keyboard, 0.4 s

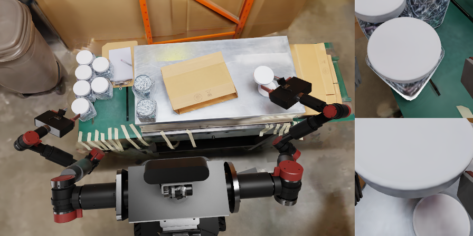R 414 996 473, -47 58 66, 81 0 58, 67. L -535 1143 381, 31 67 68, 91 0 -42, 70. Camera 1303, 0 96 30, 100 0 0

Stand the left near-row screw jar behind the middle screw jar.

R> d46 f35 w1 e3 x17 L> a6 f13 s2 q2
